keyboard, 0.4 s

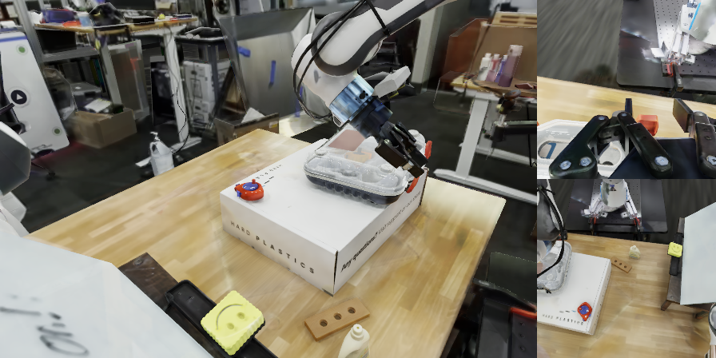R 297 333 620, 68 61 -40, -49 -2 -87, 48. Camera 538, -1 50 87, 100 3 0

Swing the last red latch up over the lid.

> a7 r8 w2 i2 q14 j8 z2
